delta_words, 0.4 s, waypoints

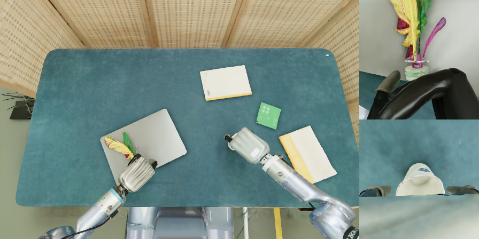R 221 648 73, 5 100 8, -82 0 57, 85, tips -14 76 131, -27 151 144, -33 74 91, -46 78 77, -59 77 63. L -148 680 -13, -5 100 8, 77 -1 64, 60, tips 7 95 118, 20 145 134, 34 86 85, 42 90 62, 55 91 47. Camera 721, -1 97 25, 100 1 0

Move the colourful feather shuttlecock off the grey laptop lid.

R right 0 open 7 L left 1 down 3 close 28t499507492i503489499
